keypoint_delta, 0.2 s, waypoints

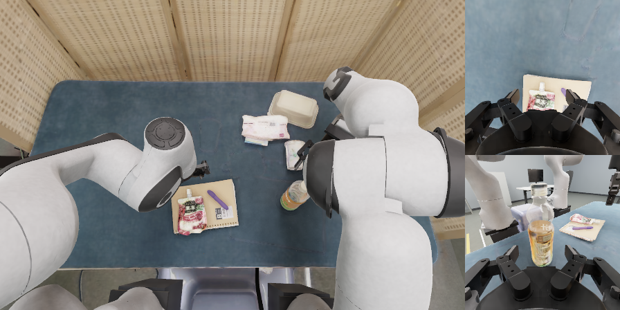R 248 741 235, -59 34 -73, -77 2 64, 84. L -130 720 222, -6 100 5, 97 4 24, 85. Camera 857, 1 92 38, 100 -2 0

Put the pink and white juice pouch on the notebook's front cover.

done
